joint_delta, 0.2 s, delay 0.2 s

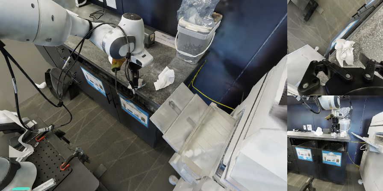R joints -9 30 2 -97 -1 127 40, 663 -83 57, -2 1 -100, 73 68 -1, 89. Camera 290 -459 636, 46 39 -80, 65 -76 0

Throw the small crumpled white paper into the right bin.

R502522498481496555504496
